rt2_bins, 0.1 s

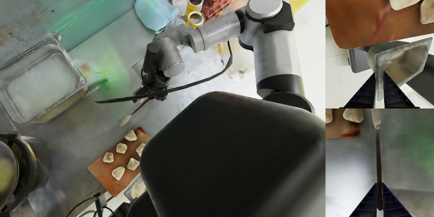R 328 -89 60, -1 39 -92, 100 2 0, 12. L 46 251 -6, 4 -55 -84, 6 -83 55, 15. Camera 138 6 784, 16 -14 -98, -67 -75 0

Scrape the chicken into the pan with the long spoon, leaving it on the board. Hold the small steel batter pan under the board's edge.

0 128 130 128 128 128 129 255 128 127 128 128 128 128 255
